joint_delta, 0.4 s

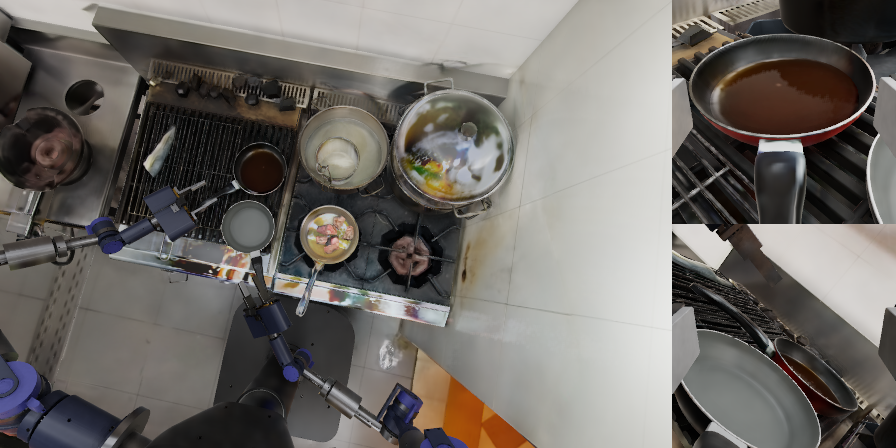R joints 99 -95 -143 -76 69 -35 -104, 313 119 136, 79 59 15, 39 -68 63, 63. L joints 39 19 6 -102 90 29 -158, 564 311 141, 71 -67 -23, -69 -72 -5, 62. Camera 388 -138 1240, 14 3 -99, 19 -98 0

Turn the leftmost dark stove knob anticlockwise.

R412534551464263586382498 L500500500500500500500499
